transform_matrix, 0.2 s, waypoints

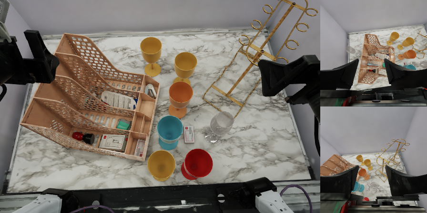R 243 -268 462, 99 10 -6, 8 -98 -16, 87. L 313 260 423, 89 -12 -45, -13 -99 -1, 87. Camera 17 -9 797, 40 -1 -92, -5 -100 -1
right matrix: 0.075 0.084 0.994 0.243 -0.158 -0.983 0.096 -0.268 0.985 -0.164 -0.061 0.462; gripper: 0.087
left matrix: 0.443 -0.132 0.887 0.313 -0.064 -0.991 -0.115 0.260 0.894 -0.005 -0.448 0.423; gripper: 0.087

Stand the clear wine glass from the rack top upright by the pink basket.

done
